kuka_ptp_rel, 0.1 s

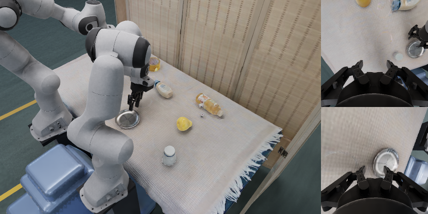R joints 19 26 16 -125 0 127 61, 355 24 37, -40 -14 -91, -86 -29 42, 60. L joints 8 -22 -2 -154 -1 133 -17, 383 294 217, 0 0 -100, -35 -94 0, 78. Camera -188 -752 1057, 47 48 -74, 72 -70 0

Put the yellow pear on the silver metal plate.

R: PTP_REL {A1 -0.88, A2 -1.73, A3 -0.02, A4 -1.06, A5 -0.20, A6 0.28, A7 -1.93}
R: GRIP(85.0)
L: GRIP(77.8)
